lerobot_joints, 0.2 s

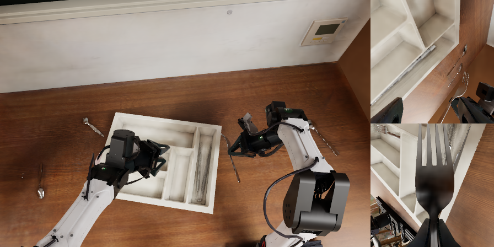R joints -10 105 79 -74 -44 -16, 322 -187 143, 0 71 -70, 1 -70 -71, 7. L joints -20 85 54 -17 31 -81, 334 36 159, 35 -69 -64, 61 -35 71, 50. Camera 59 -16 917, 45 -3 -89, -10 -99 -2
{"right_j1.pos": -10.3, "right_j2.pos": 104.9, "right_j3.pos": 79.2, "right_j4.pos": -73.9, "right_j5.pos": -44.3, "right_j6.pos": -15.6, "right_grip.pos": 8, "left_j1.pos": -20.1, "left_j2.pos": 85.0, "left_j3.pos": 54.3, "left_j4.pos": -16.9, "left_j5.pos": 31.5, "left_j6.pos": -81.4, "left_grip.pos": 53}

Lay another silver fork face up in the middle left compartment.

{"right_j1.pos": -7.3, "right_j2.pos": 103.5, "right_j3.pos": 77.0, "right_j4.pos": -71.5, "right_j5.pos": -57.9, "right_j6.pos": -6.2, "right_grip.pos": 0, "left_j1.pos": -18.5, "left_j2.pos": 81.5, "left_j3.pos": 47.3, "left_j4.pos": -7.1, "left_j5.pos": 46.1, "left_j6.pos": -78.9, "left_grip.pos": 54}
